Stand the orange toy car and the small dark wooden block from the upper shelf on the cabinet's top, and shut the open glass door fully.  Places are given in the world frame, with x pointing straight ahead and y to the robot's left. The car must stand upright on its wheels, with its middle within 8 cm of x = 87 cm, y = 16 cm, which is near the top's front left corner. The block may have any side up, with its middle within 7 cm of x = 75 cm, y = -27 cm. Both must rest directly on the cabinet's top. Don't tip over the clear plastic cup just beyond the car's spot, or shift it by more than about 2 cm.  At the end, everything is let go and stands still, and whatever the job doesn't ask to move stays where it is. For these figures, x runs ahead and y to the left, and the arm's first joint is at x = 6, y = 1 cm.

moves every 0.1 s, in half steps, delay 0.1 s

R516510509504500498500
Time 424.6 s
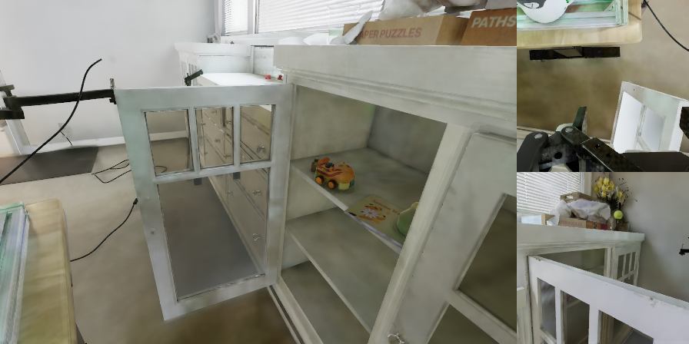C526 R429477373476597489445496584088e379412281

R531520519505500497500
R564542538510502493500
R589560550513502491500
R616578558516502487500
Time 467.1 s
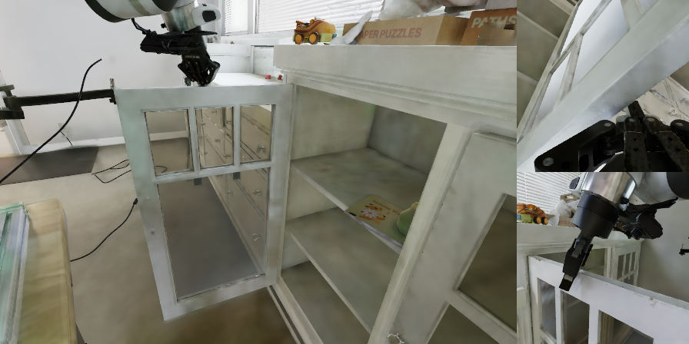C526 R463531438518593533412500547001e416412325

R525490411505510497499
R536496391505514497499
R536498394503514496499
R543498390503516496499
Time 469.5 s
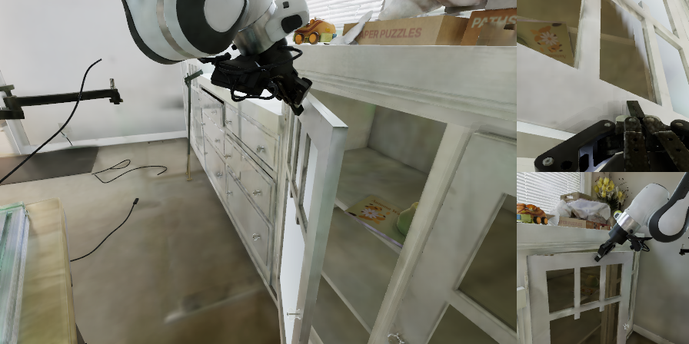C526 R525532392551577539440500580001e428414319

R576508513508512489499
R570506516508512489499
R557504517507510492499
R553504517507510492499
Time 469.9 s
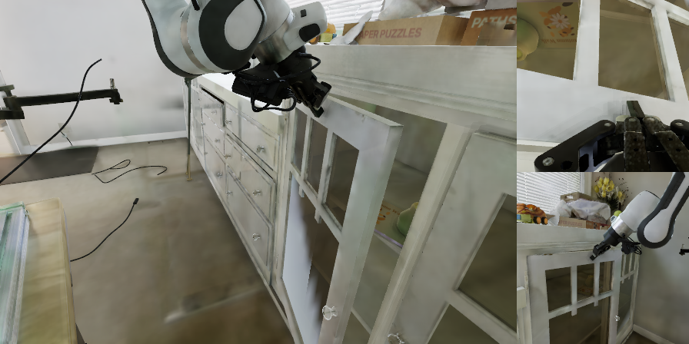C526 R534533392557573538444500583001e433418325

R545502516507510492499
R543500516507510492499
R531500515505508493499
R526500515504506495499
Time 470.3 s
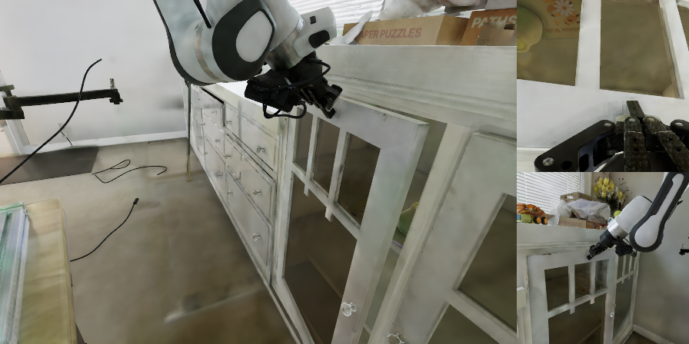C526 R542533394562569537448500586001e436421330

R522500515504504495499
R521498514504504495499
R518498513505504497499
R516498512504504498499
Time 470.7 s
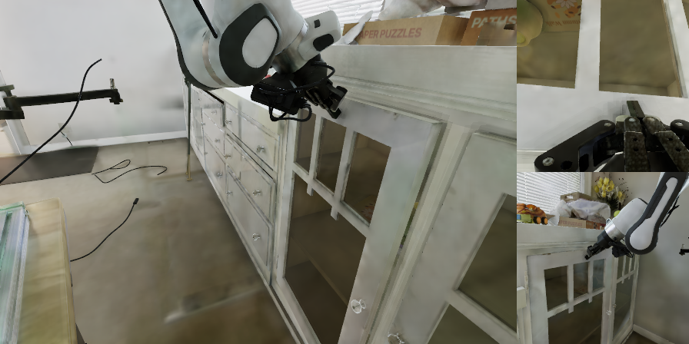C526 R544534395563568537449501586001e437423332

R515498510
R516496509
R512496509
R509496509
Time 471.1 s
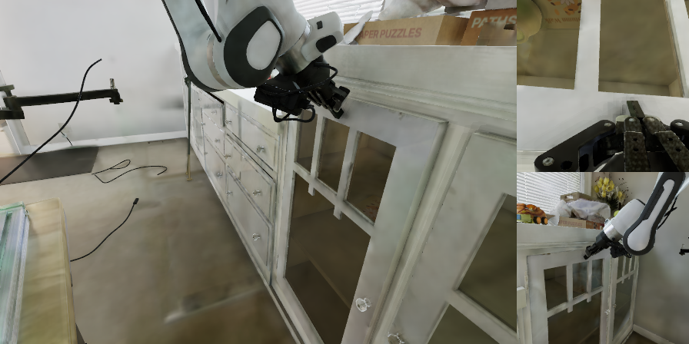C526 R546534396564567537449501586001e438424333

R508496507
R508496507
R508496507
R508496507
R508496507
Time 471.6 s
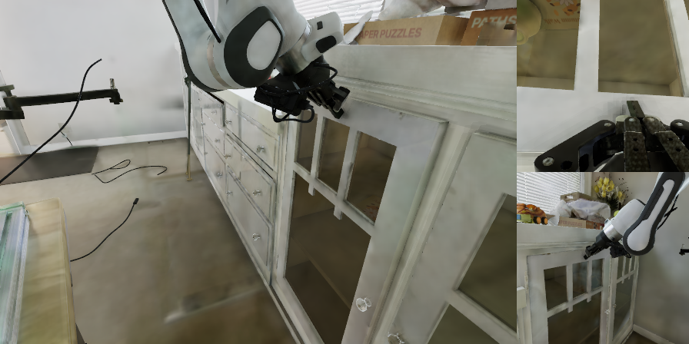C526 R546534396564567537450500587001e438424333

R508496507
R508496507
R508496507
R508496507
R508496507
R508498507
R493492499
R476486490
R454474477498500501525
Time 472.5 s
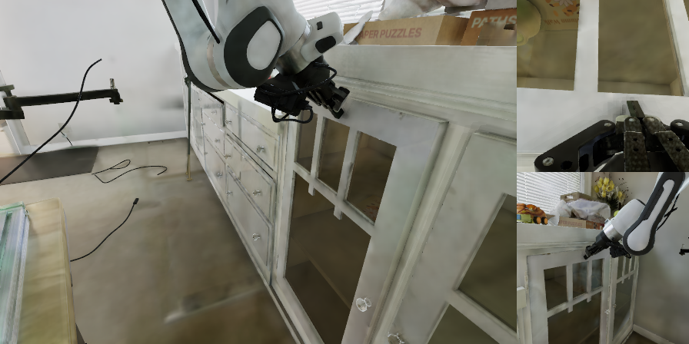C526 R546534396564567537451500587001e436424333

R431464465497502504525
R415456457496502509540
R404454454492502515540
R408462457492500518540
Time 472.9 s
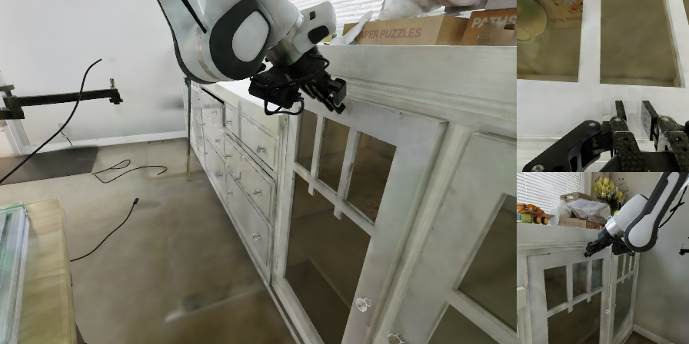C526 R542528393566567533454500589031e431420332

R414470463493498517540
R430488472494494515540
R444502476495494512539
R458508477496494509530
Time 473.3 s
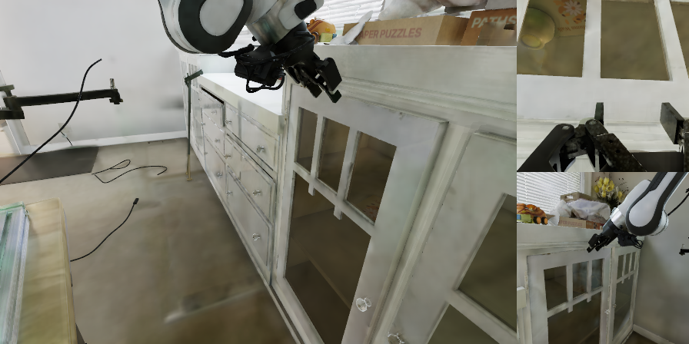C526 R536523390563571531456500590067e423416328

R464510481497494506521
R466508484497494506512
R467506486498494505500
R472502490498494505500
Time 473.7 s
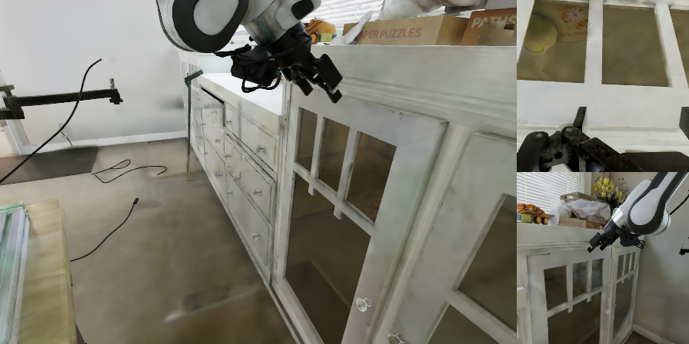C526 R534525389562572530455501590088e422415327

R480498493500496504500
R489496497
R496496500
hold
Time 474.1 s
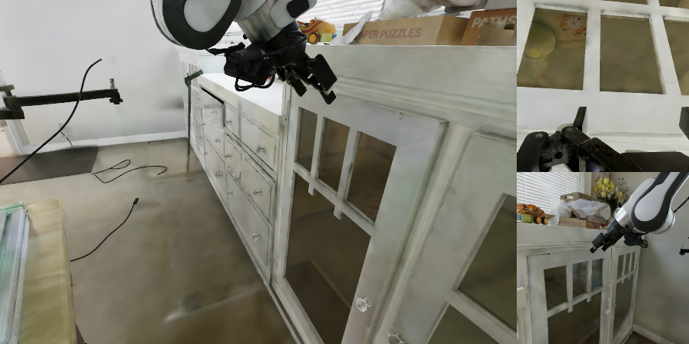C526 R531524388560573532454499589088e422413324

R503502501
R505502502
R506502499
R507502501
R505502502
R505502502
R505502502
R505502502
R505502502
R505500502
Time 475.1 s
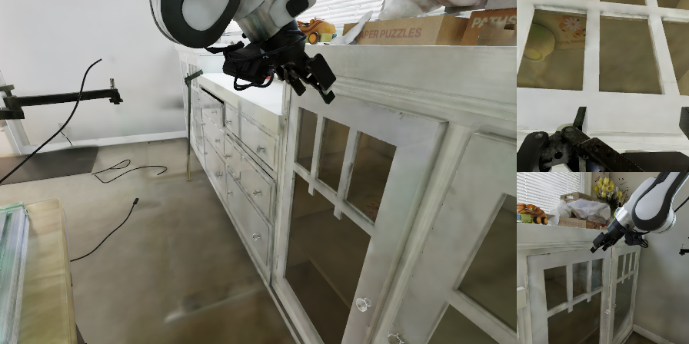C526 R530525388560574532454500589088e421413323

R505498502
R505498502
hold
hold
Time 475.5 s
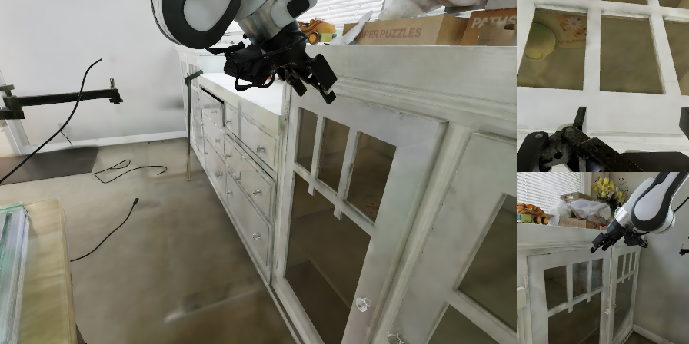C526 R531525388560574531454500589088e422413324

hold
hold
hold
hold
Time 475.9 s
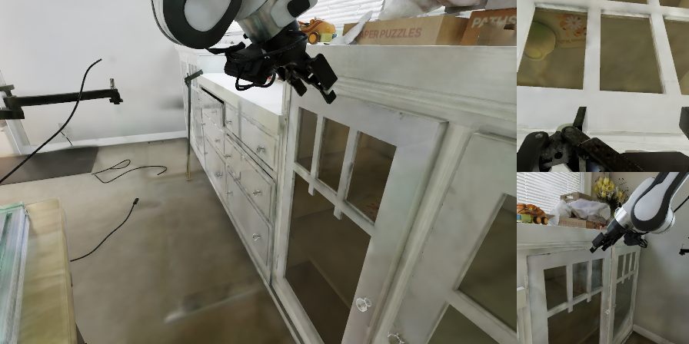C526 R531524388560573531454500589088e422414324

done
